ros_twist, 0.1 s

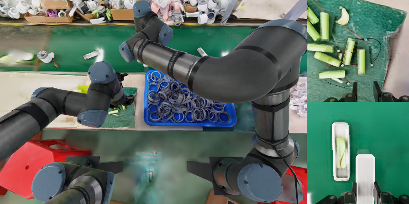R 633 51 40, 0 0 -100, 0 -100 0, 27. L 313 158 73, -1 -1 -100, 21 -98 0, 27. Camera 76 -1 755, 36 1 -93, 0 -100 -1

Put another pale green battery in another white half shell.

right_twist: {linear: {x: 0.097, y: 0.081, z: -0.006}, angular: {x: 0.00, y: 0.00, z: 0.00}}
right_gripper: {position: 0.000}
left_twist: {linear: {x: 0.050, y: 0.012, z: -0.073}, angular: {x: 0.00, y: 0.00, z: 0.00}}
left_gripper: {position: 0.027}
